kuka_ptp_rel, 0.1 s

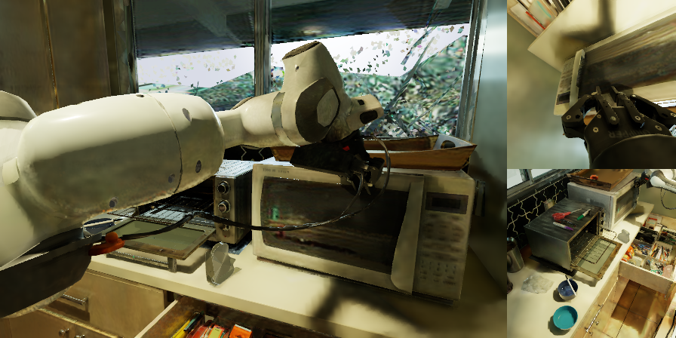R joints -78 66 86 -62 -74 121 12, 709 -519 276, 55 -26 -79, 43 90 0, 30. Camera 32 -610 437, 86 48 -18, 49 -87 -1

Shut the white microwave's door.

GRIP(29.7)
